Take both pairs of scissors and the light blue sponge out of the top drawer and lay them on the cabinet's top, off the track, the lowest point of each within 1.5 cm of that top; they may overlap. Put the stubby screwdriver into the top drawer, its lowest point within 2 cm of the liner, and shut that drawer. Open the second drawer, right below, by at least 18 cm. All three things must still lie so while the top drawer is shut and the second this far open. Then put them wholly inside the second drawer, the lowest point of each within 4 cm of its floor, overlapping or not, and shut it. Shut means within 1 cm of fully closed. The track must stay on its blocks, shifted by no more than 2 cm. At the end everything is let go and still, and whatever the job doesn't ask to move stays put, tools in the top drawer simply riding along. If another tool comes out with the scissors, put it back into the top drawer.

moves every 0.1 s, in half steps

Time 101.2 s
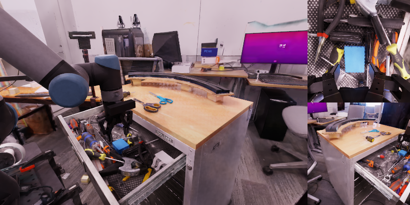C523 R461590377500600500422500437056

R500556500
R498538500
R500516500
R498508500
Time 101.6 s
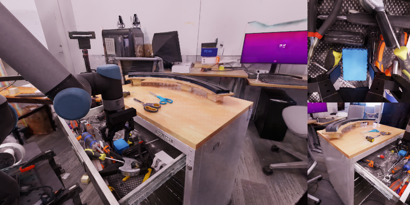C523 R461597377500600500422500437056

R498500500500500500460
R498498500500500500460
R498498500500500500460
R500498500500500500462
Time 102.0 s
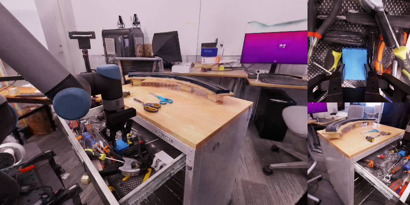C523 R461597377500600500422500437033

R500480500500500500467
R500462500500500500467
R502430500500500500467
R502410500
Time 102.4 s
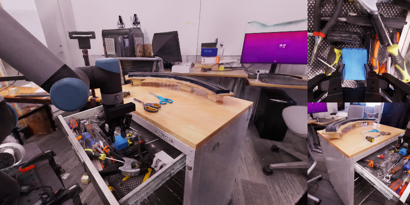C523 R460589377499600500422499437033

R504414502
R504432502
R504464502
R502482502
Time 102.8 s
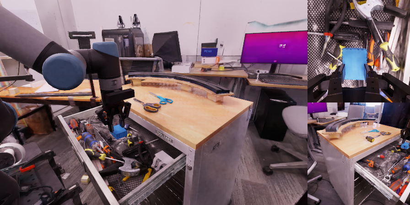C523 R460579377499600500422499437033

R502496502
R502496502
R502496500
R502496500
hold
R508476494
